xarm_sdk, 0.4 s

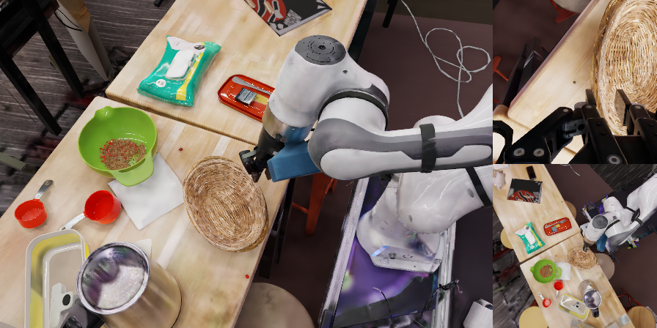R 321 82 122, 18 12 -98, 76 61 22, 27. Camera 215 482 848, 17 -49 -86, -95 -33 -1
arm.set_servo_cartesian([320.9, 82.3, 122.4, 167.4, 1.2, 128.2])
arm.set_gripper_position(256)

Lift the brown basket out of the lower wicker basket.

arm.set_servo_cartesian([311.4, 108.4, 124.7, 165.4, -0.1, 125.6])
arm.set_gripper_position(251)
